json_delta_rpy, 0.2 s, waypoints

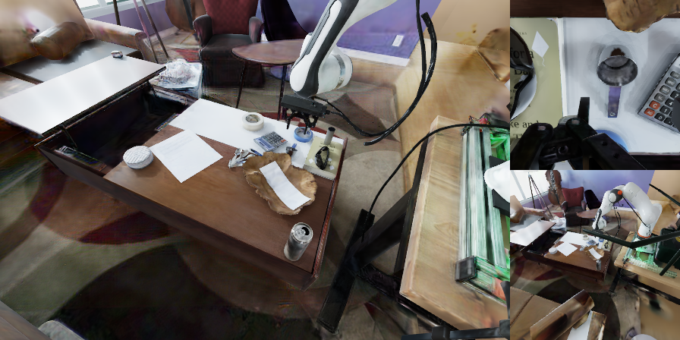R 557 -143 146, -1 0 -100, 98 19 -1, 70. Camera 317 521 665, 36 -55 -75, -81 -58 4

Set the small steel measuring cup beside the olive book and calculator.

{"arm": {"position": {"x": 1.0, "y": -0.3, "z": -2.2}, "rotation": {"roll": 0.1, "pitch": 0.0, "yaw": 0.1}}}
